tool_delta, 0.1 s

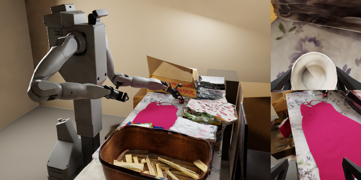R -87 691 1732, 53 48 70, 79 0 -61, 81. L 437 904 2268, 81 58 5, 6 0 -100, 63. Camera 961, 0 34 94, 100 0 0

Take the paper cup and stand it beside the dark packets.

R500500500500500500501 L496500503500500500499
